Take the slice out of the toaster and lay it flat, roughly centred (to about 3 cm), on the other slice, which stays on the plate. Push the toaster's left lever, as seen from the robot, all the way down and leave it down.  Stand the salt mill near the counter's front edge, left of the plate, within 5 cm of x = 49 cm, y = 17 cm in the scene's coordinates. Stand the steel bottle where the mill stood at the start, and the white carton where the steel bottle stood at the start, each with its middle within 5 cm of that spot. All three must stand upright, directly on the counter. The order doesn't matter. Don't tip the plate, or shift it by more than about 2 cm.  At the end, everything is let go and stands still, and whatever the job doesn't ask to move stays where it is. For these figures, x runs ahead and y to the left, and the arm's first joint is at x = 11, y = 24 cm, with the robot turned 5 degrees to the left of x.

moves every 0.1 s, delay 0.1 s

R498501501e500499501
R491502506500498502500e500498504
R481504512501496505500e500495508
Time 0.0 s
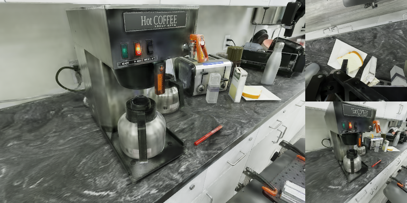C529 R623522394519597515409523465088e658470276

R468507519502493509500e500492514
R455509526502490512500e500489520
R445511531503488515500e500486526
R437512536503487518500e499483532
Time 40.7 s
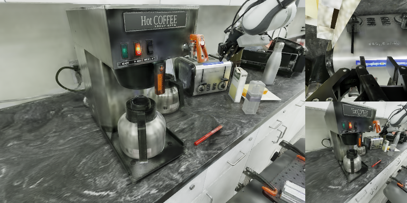C529 R593557456490589545403500477041e637457326

R543473509500499500526
R543474509500499500517
R542474509500499500516
R542475509499499500524
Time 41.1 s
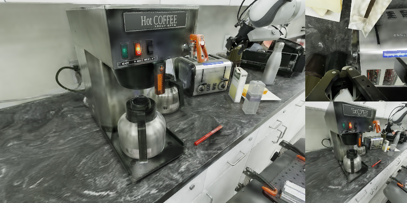C529 R606553462491589545402501480066e639457326

R542475509499499501516
R542476509499498501515
R542477509500498501508
R542478510
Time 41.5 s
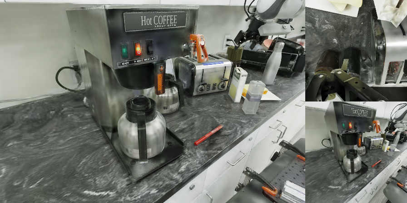C529 R620548467492589546402501482086e640457326

R540480510500498501500
R540481511499499501500
R541482512
R540482513500499501500
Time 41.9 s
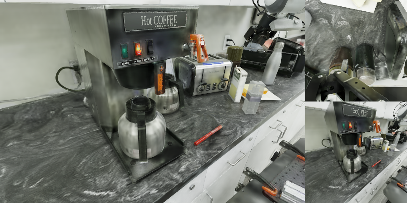C529 R634544471494588546401501484087e642457327

R541483513
R541484513
R540484512500498502500
R541484513
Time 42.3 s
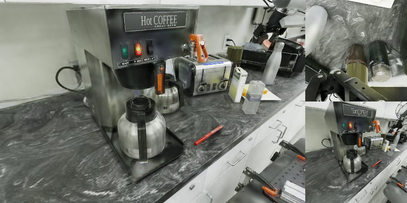C529 R647541475495588547401502486087e643457330

R541484513500498502500
R540484513
R540485513500498502500
R540485514
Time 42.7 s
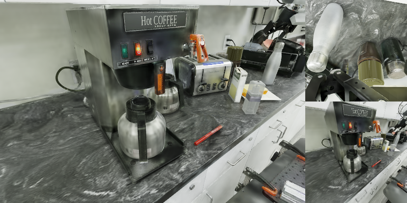C529 R661539479496588547401502488087e644458335

R540485514501498502500
R539485514501498502500
R536485513501498502500
R530486512501497503500
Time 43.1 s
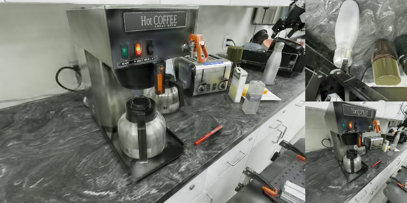C529 R675537483498588547400502491087e645460340

R524486511501497503500
R515487508501496503500
R511488507501496503500
R508488505501496503500
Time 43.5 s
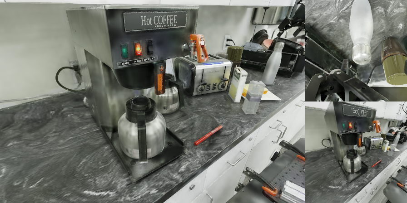C529 R684536486498588547400502492087e645461345

R508488504501496503500
R507488503502496503500
R506488502502496503500
R505489502502496503500
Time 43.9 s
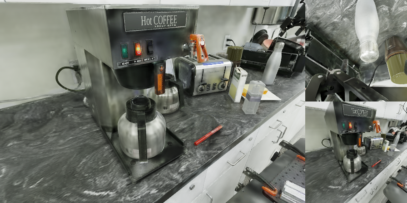C529 R688535487498588547400502493087e646462347

R504489502501496503500
R503489501501496503500
R501489501501496503500
R498489500502496503500
